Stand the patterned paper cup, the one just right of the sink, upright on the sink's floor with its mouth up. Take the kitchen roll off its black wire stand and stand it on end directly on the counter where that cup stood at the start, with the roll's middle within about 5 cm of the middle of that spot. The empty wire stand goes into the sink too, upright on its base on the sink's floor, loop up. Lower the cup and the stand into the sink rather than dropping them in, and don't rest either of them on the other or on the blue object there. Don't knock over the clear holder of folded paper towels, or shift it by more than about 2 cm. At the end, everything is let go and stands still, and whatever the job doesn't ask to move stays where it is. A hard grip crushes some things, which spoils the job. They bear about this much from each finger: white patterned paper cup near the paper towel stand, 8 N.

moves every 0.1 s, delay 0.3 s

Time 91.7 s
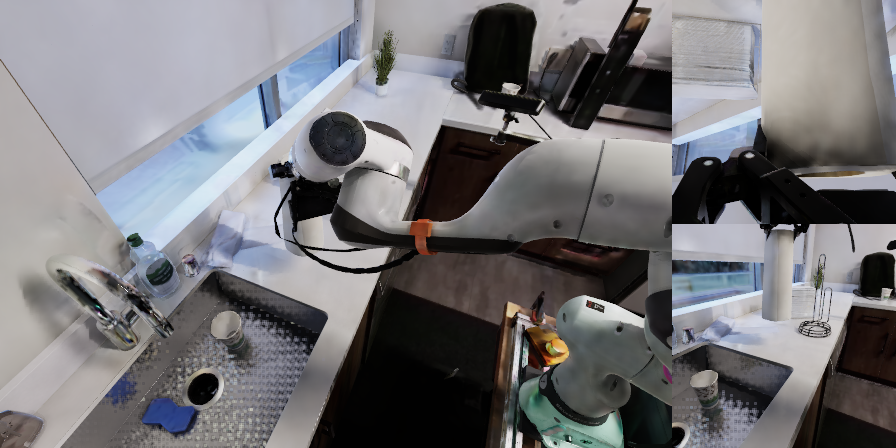C545 R478609404475565572406500467079e599562302

R499523502
R499513502
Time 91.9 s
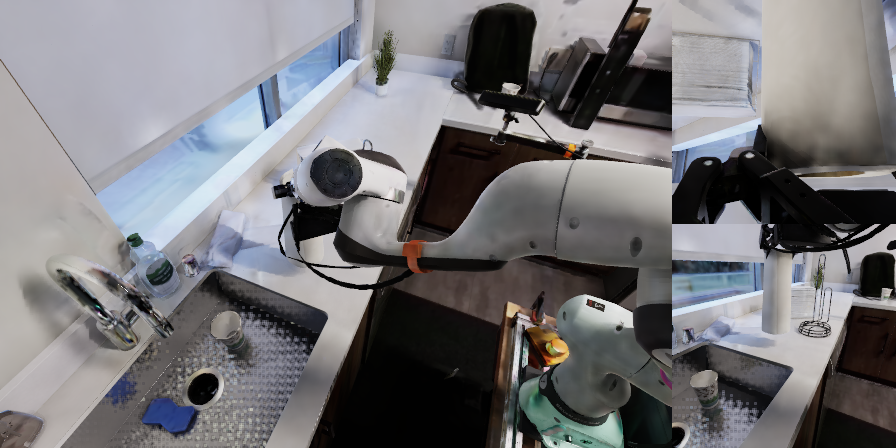C545 R478621403475565572406500467079e596563300

R501513503
R500514503
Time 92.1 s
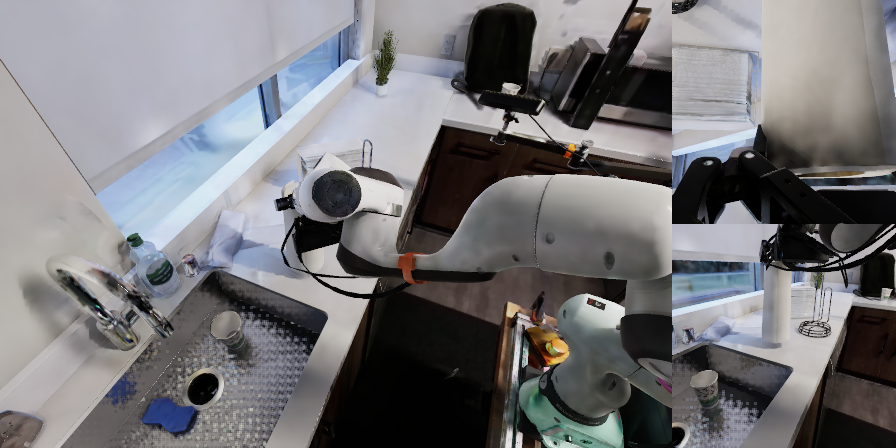C545 R477628403475565572406500466079e593565298

R500514502
R500508502
